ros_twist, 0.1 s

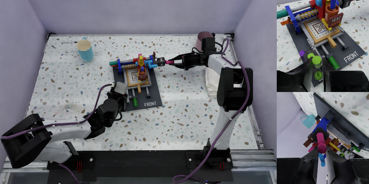R 462 -161 113, 39 72 -58, -75 -12 -65, 17. L 276 73 113, 91 -34 -25, -35 -94 0, 18. Camera -168 10 949, 48 0 -88, -1 -100 0

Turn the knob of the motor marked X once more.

right_twist: {linear: {x: -0.001, y: 0.001, z: -0.023}, angular: {x: 0.02, y: 0.07, z: 0.00}}
right_gripper: {position: 0.000}
left_twist: {linear: {x: 0.000, y: 0.000, z: 0.000}, angular: {x: 0.00, y: 0.00, z: 0.00}}
left_gripper: {position: 0.000}
